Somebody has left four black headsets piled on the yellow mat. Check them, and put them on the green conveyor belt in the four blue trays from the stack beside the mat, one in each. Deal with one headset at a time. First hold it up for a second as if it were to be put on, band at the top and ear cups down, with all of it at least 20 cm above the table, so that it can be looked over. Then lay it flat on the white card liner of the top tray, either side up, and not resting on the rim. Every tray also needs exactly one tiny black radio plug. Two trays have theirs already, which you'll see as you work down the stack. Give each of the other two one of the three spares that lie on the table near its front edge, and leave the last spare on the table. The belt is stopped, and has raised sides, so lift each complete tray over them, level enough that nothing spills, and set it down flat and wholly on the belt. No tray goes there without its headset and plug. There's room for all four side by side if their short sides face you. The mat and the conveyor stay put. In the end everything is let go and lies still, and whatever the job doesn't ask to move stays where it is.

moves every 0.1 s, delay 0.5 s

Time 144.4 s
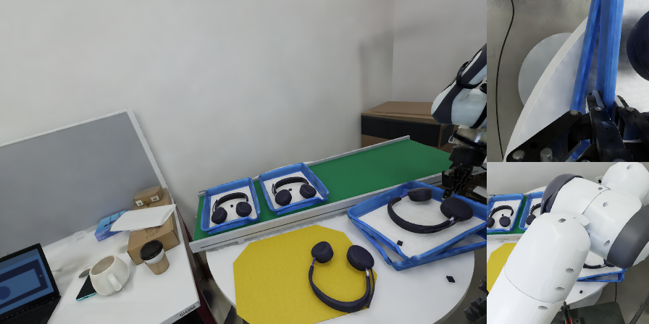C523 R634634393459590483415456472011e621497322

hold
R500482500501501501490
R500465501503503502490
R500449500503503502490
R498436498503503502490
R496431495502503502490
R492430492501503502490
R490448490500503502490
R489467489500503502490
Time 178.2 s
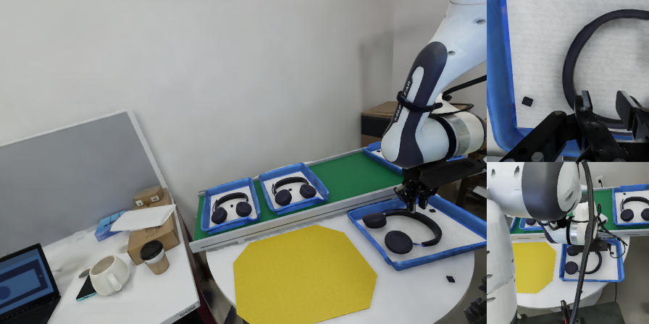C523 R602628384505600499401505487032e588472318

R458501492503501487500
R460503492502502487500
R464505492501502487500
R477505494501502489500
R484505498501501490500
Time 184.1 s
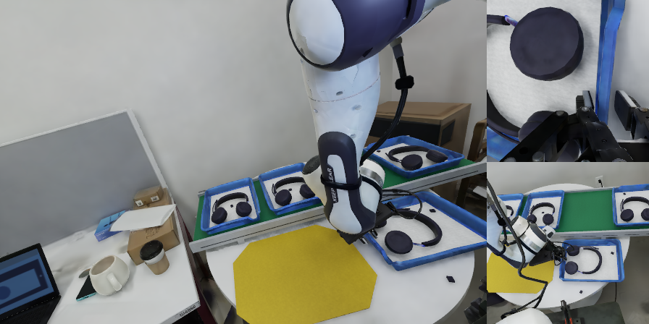C523 R566644378543590504410543490024e539487318

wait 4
R500480499501500499490
R500461499501500497490
R500444499501500497490
R501431499
R503424496
R504422494
R506423492
R506425491497499499490
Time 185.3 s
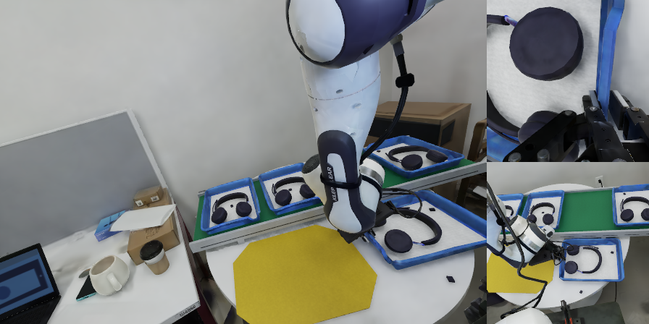C523 R566642379543590505411544491018e540485316

R506444491497498499490
R505462491497498499490
R505478491497498498490
R506487493497498497490
R506490495497498497490
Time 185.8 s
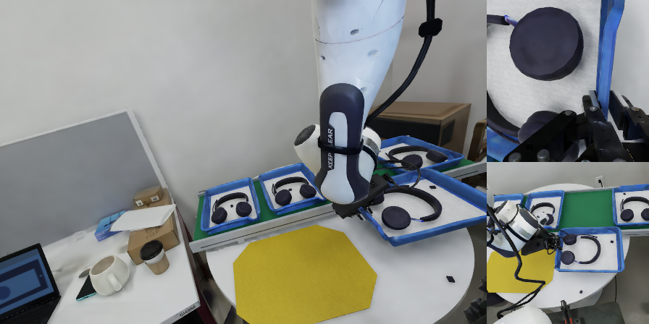C523 R565620380544589507411545493018e545471306

R506490498497498497490
R504490500498498498490
R503491501
R501493502
R500496501
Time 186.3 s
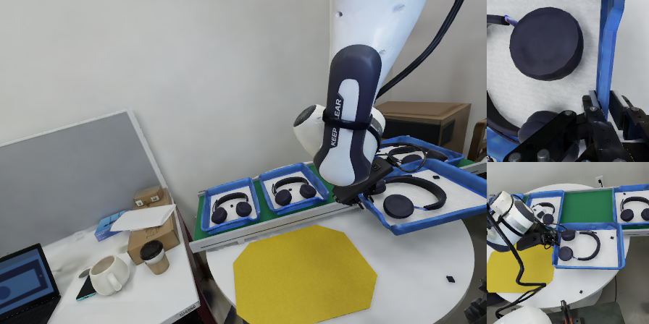C523 R565611378543590506410544493018e551463300

hold
hold
R500502500
R500502500
R500502500
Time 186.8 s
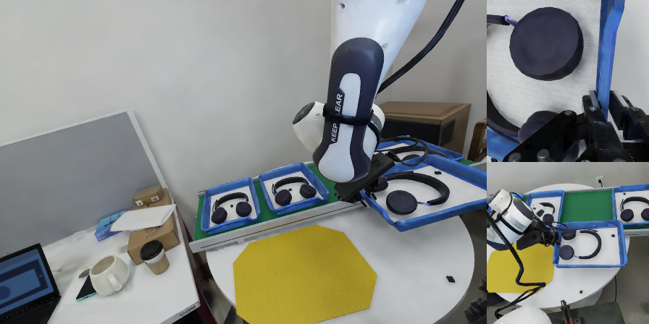C523 R566608378545589505411545490018e552462299

R500502500
R500502500
R500502500
R500502500
R500502500
R504501512500492500490
R508499524500484500490
R512498535500477501490
R515498542500474502490
R517498545500473503490
R516498547500472503490
R515499546500471502490
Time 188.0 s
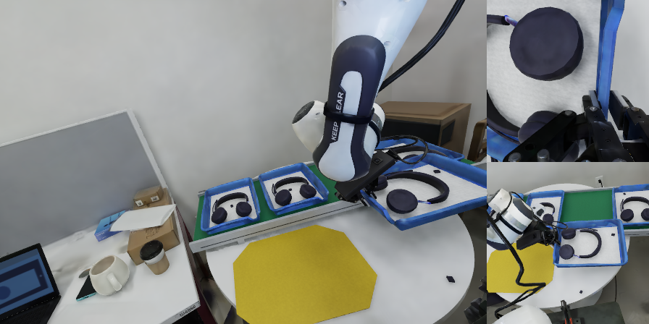C523 R567608379546589506412546487018e552462299

R513500546500471502490
R512501545501471502490
R510502544501471502490
R510504542501471502490
R510504541501471502490
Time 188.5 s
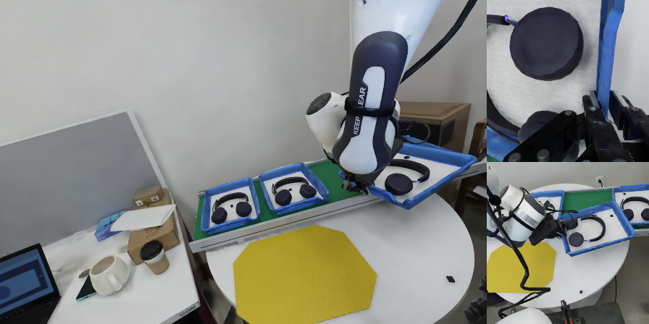C523 R572605390540590518420544459018e556462302

R510505540501471503490
R510505540501470503490
R510505539502470503490
R510506538502471503490
R509507537503471503490
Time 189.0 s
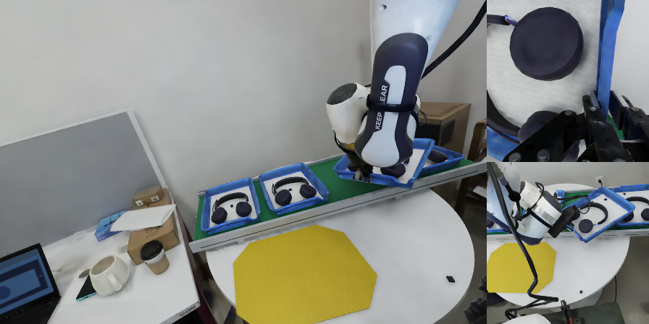C523 R579605403531590530439543433018e562464307

R508508536503471504490
R507509535503471504490
R507510535504471505490
R505515534504474505490
R504520532505477505490
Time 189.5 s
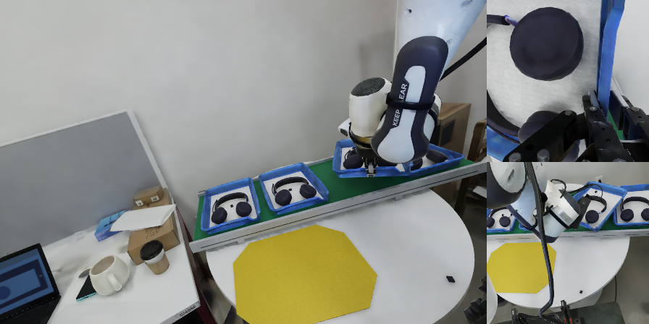C523 R585606413519591536467540415018e574468314

R500528529505482505490
R497533526505486505490
R493526523505491506490
R491524521505495506490
R491520520506497506490
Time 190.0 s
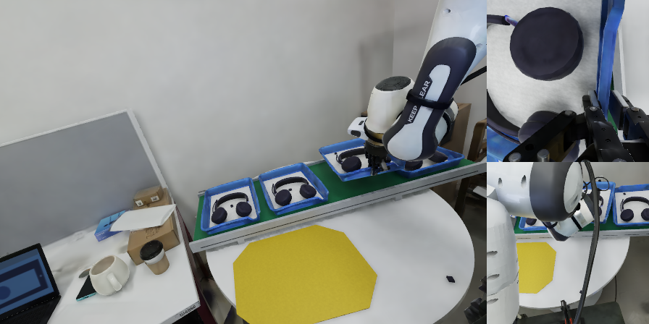C523 R590611420506592538498538408018e592474319

R491517518506499505490
R493514517506499505490
R494510516506500504490
R494508515506500504490
R494508513505500504490
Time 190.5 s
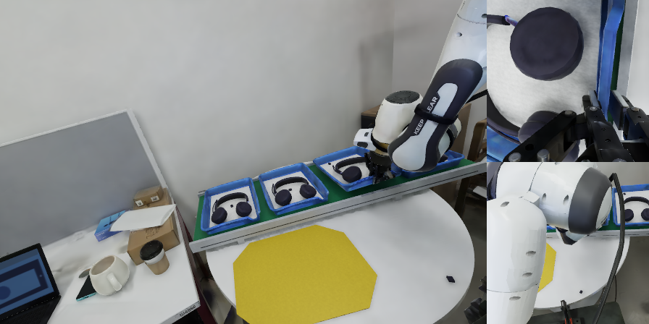C523 R592622423499593537511537408018e601484324

R493509512504501504490
R493510511504501504490
R493511511504501504490
R493509510504501504490
R493507510504501504490
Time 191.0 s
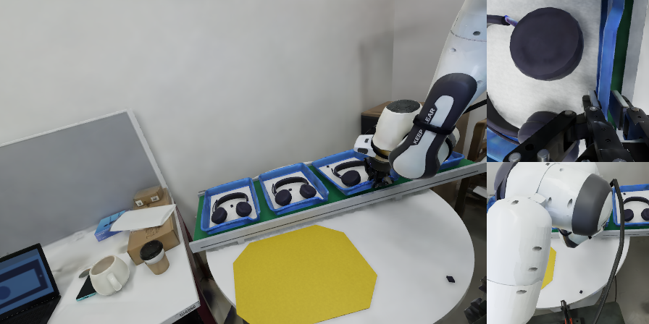C523 R592627424498592538512538408018e601488327

R493504510504501504490
R493503510504501504490
R493502509504502504490
R493502509504502504490
R494501508504502504490
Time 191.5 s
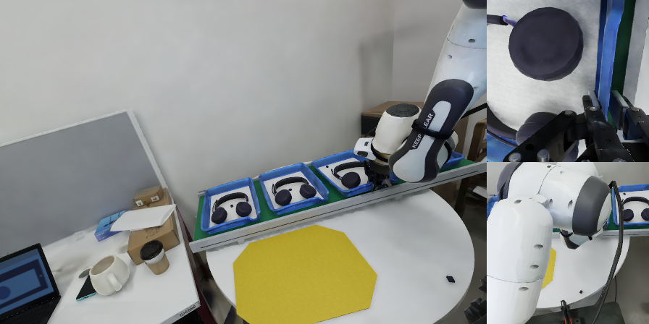C523 R592630424498592538513538408018e601491328

R496500507503501503490
R498499505502501502490
R499499503
hold
hold
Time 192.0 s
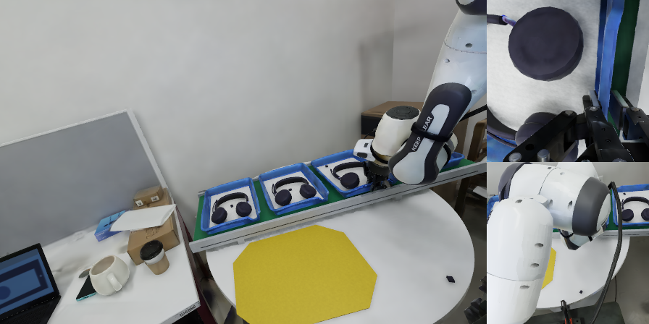C523 R591631425497592539513539409018e600492329

hold
hold
hold
hold
hold
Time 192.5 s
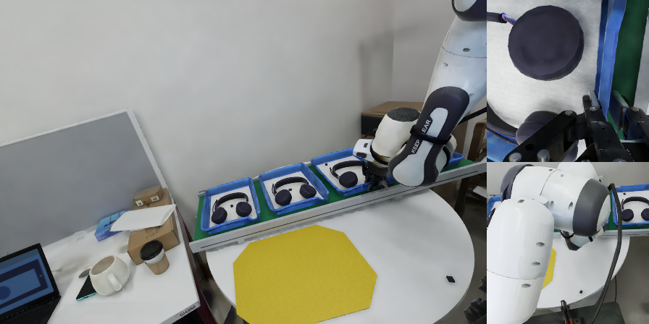C523 R590631427495591542510542410018e600493330

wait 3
R500499499500500500514
R500498499500500500512
R500498499500500500512
R501499497
R502485488
R503470480
R503451476
R502436473
R503428472497500499500
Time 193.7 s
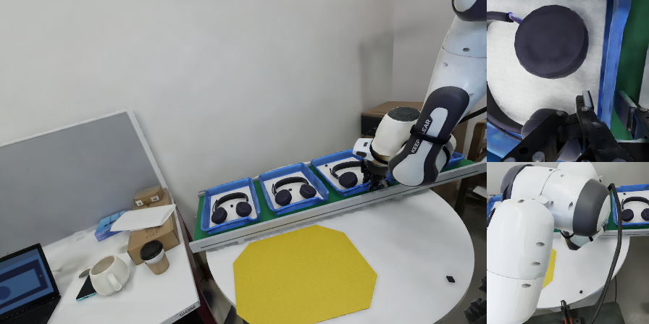C523 R589630428495590543510543410030e601493329

R504427469496500497500
R504450470495499496500
R502474472494498496500
R500495475494498497500
R498506480494498498500
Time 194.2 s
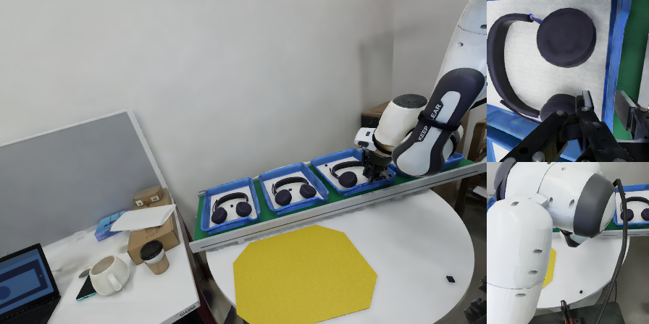C523 R590618427493589545509546412030e603485324

R498508484495499499500
R500506487496499499500
R500503491497499499500
R501500494
R501498497
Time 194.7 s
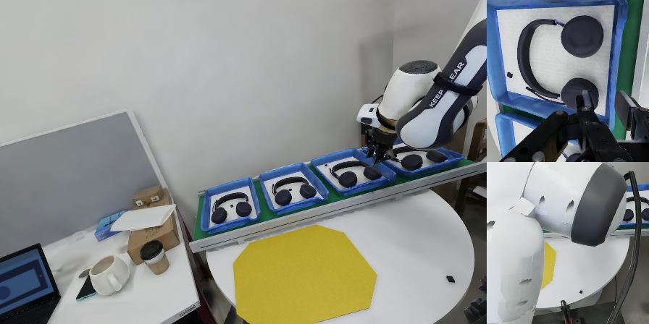C523 R591601423495589545509546412030e607473313

R501497499
R501498500
hold
hold
hold
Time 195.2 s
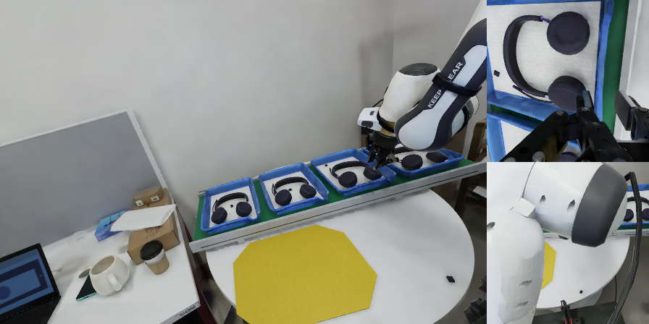C523 R590603420494591542510542410030e607472312

hold
hold
hold
hold
hold
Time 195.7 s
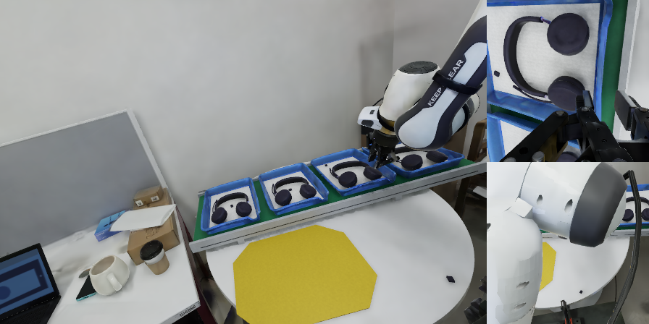C523 R591602419495591542510542410030e606471312

hold
hold
hold
hold
hold
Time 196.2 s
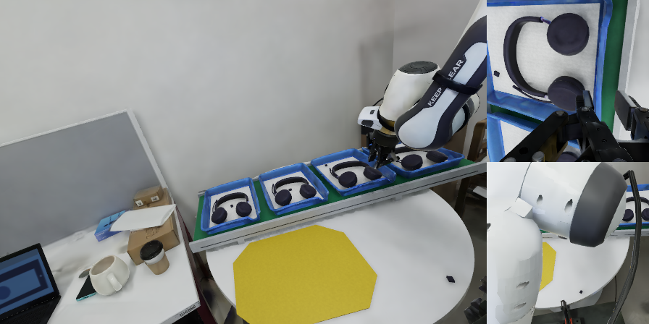C523 R591602419495591542510542410030e606471312

hold
hold
hold
hold
hold
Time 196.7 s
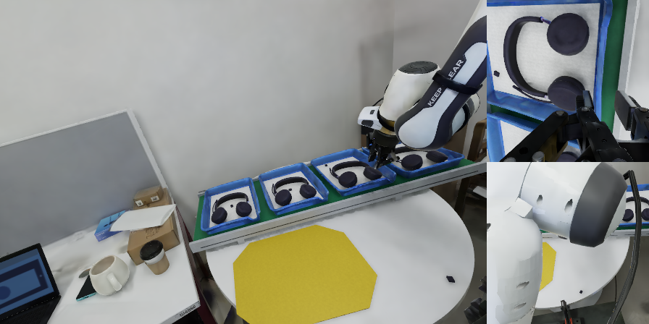C523 R591602419495591542510542410030e606471312

done
